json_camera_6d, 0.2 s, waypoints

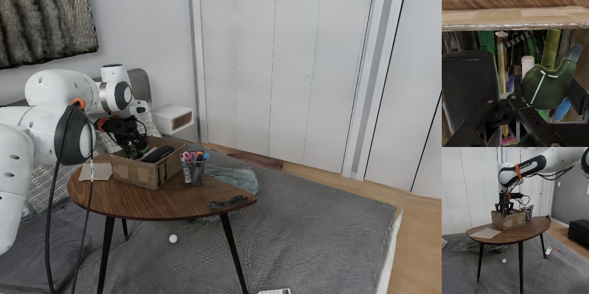R -335 26 1169, 7 86 51, -91 -16 39, 54. Camera 584, -1 -91 -40
{"arm": {"position": [-0.335, 0.026, 1.169], "rotation": [-0.417, 0.491, -0.765, -0.906, -0.160, 0.392], "gripper": 0.054}}

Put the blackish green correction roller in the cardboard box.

{"arm": {"position": [-0.335, 0.026, 1.169], "rotation": [-0.417, 0.491, -0.765, -0.906, -0.160, 0.392], "gripper": 0.067}}
